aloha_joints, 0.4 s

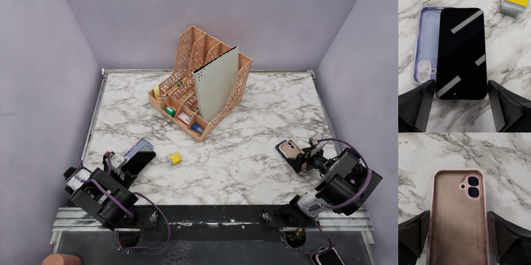R joints -47 82 24 -8 -64 -65, 251 -370 43, 77 48 -41, 53 -85 1, 75. L joints 56 70 22 -50 63 100, 177 331 53, 70 -55 -46, -62 -78 -2, 71. Camera -168 52 958, 50 -1 -87, 0 -100 1
[0.981, 1.218, 0.389, -0.869, 1.101, 1.743, 0.84, -0.820, 1.428, 0.414, -0.146, -1.111, -1.139, 0.89]

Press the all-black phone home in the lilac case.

[0.924, 1.258, 0.414, -0.752, 1.106, 1.612, 0.67, -0.810, 1.447, 0.404, -0.109, -1.091, -1.134, 0.72]
